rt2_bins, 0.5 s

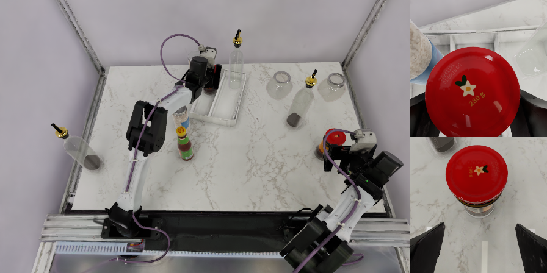R 230 -400 110, 89 4 -46, 4 -100 0, 84. L 614 44 83, 84 -28 -46, -32 -95 0, 66. Camera -174 0 949, 49 6 -87, 2 -100 -5

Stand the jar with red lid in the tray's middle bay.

0 128 128 128 128 128 128 1 128 128 129 128 127 129 180
